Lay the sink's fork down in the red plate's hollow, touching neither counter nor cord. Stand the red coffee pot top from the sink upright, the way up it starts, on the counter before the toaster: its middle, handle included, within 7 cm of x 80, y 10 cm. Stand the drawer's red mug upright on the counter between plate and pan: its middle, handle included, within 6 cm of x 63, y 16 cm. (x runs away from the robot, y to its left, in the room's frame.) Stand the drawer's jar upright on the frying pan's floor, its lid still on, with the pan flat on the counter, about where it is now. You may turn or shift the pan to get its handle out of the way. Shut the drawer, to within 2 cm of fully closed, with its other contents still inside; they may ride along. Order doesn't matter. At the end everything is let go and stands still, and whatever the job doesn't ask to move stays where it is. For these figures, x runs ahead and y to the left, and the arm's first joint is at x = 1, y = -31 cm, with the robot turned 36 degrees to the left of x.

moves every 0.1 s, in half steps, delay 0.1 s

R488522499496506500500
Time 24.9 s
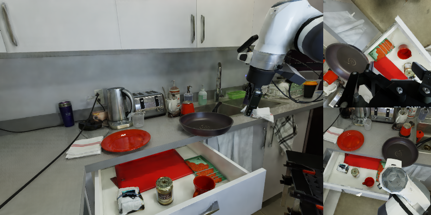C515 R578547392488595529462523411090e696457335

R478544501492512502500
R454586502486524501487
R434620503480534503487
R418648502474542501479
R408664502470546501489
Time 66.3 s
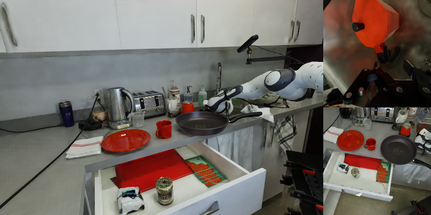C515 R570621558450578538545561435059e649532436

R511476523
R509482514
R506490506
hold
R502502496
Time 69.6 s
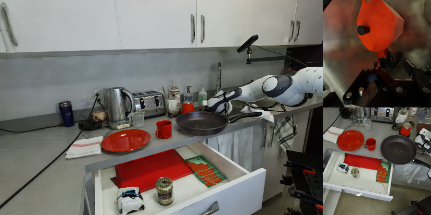C515 R571622561452579538552561440059e646538435

R538506504507472470500
R540504502507470470500
R542502504507470470500
R544502506509470470500
R544504506509470470500
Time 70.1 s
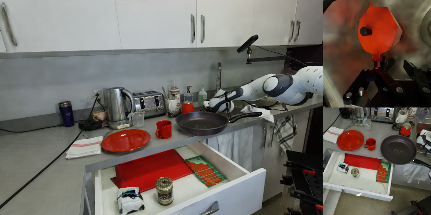C515 R578623562458583536572555457059e648537435

R542504506509468470500
R542504506509468472500
R540504508509468472500
R540502510511470475500
R518502509507480480500
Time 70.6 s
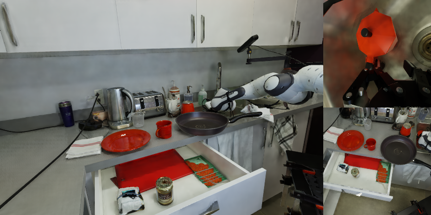C515 R584623564464586536586545478059e649536436

R498500508503488486500
R490500506498494492500
R490502508498498494500
R492508508
R496512506
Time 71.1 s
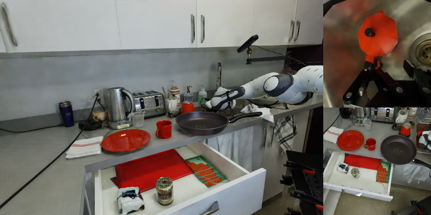C515 R585621565466587535590540486059e648537436

R498512506e482534491
R500510506
R499500512
R499482520506504502500
R505466526508504502500
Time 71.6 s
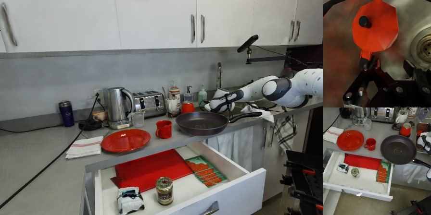C515 R584627562468589532592538486059e646541435

R509460528506504502500
R511466523506504502500
R507480512
R502496502
hold
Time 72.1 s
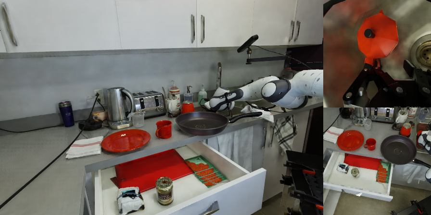C515 R585623566468588536591539485059e646543434

hold
hold
hold
hold
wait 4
R502496498
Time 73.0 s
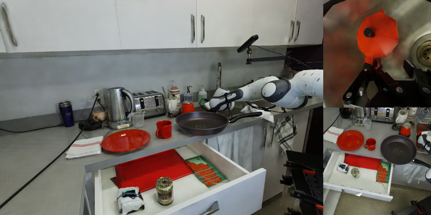C515 R584623565468588536591539485059e646543434

R502496498
hold
hold
hold
hold
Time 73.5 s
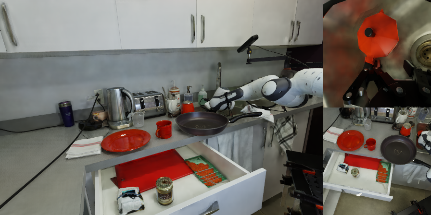C515 R584623565468588536591539486059e646541435

hold
hold
hold
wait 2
R504478494
R509454484500502504500
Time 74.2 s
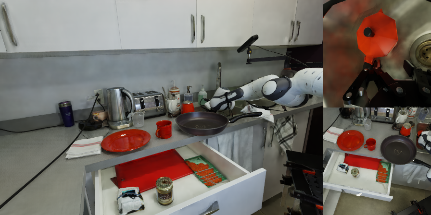C515 R585623565468588536591539485059e647539435

R487452479497514520500
R465458472494524536500
R449480472494526542500
R441502475494524540500
R447522487495516530500
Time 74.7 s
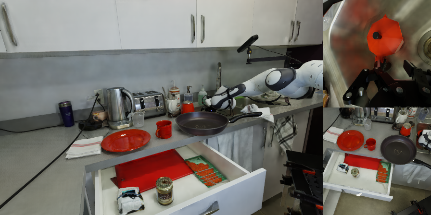C515 R580616564459581541581553475059e650531436

R456530502495510520500
R465532514499506512500
R475530525502504508500
R477530527502504504500
R479530527
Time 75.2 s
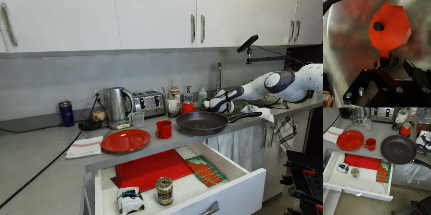C515 R574620562454578541574560470059e649534436

R483522523
R491516520
R499512514
R506510510
R504512506
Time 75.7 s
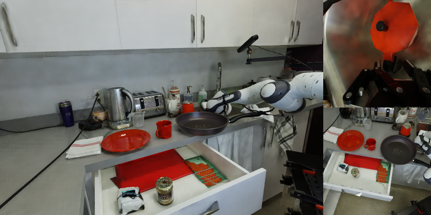C515 R571622565453578541573560468059e643546433

R506506508
R509498516508500500500
R511488521508502500500e494520494
R509472526510502502500
R509472522508502502500
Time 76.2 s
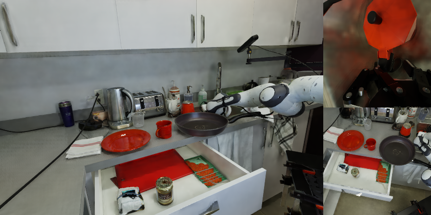C515 R570627563453579539574560468059e642550431

R511476519
R509480514
R508488508
R506494504
R504500500
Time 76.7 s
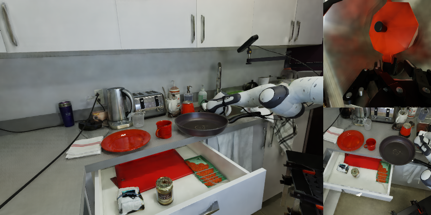C515 R571623566453577543573562470059e641551431

R504502496
R502504496
R500504496e502494502
R498502496
R498502496
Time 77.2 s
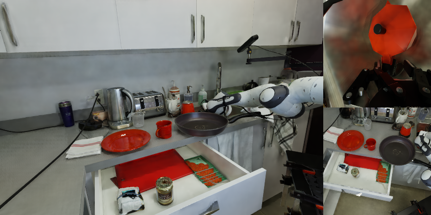C515 R572623566453577543573562470059e642551431

R498502496
R498500496
R498498498
R496494498
R496492500
R496494500
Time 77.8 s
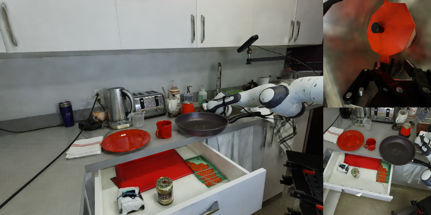C515 R572624566453577542573561469059e642551431

R498496500
hold
hold
hold
hold
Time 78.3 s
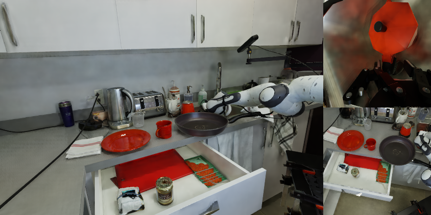C515 R571623565453578542573561470059e642550431

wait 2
R510502498498498496500
R518502497498496492500
R526504493497492488500
R530502491497490484500
R531500489497488482500
R529502487497488482500
